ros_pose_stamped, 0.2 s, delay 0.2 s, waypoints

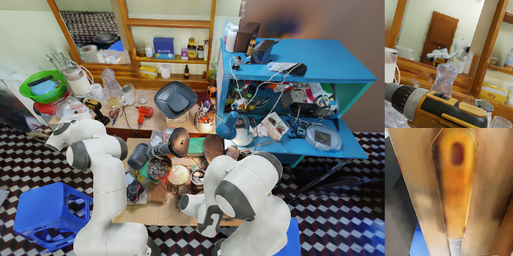R 157 -166 48, -4 -62 -79, 100 -5 -1, 38. L 696 676 286, 99 -12 -6, -9 -95 30, 78. Camera -112 -23 1149, 63 0 -78, 2 -100 2
right_pose: {position: {x: 0.1574, y: -0.1664, z: 0.0482}, orientation: {x: 0.684, y: 0.653, z: -0.238, w: 0.223}}
right_gripper: {position: 0.0380}
left_pose: {position: {x: 0.6965, y: 0.6761, z: 0.2864}, orientation: {x: 0.724, y: 0.069, z: 0.671, w: 0.145}}
left_gripper: {position: 0.0780}

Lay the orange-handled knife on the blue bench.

right_pose: {position: {x: 0.1635, y: -0.1683, z: 0.0309}, orientation: {x: 0.693, y: 0.643, z: -0.239, w: 0.222}}
right_gripper: {position: 0.0394}
left_pose: {position: {x: 0.6964, y: 0.6761, z: 0.2863}, orientation: {x: 0.725, y: 0.064, z: 0.671, w: 0.140}}
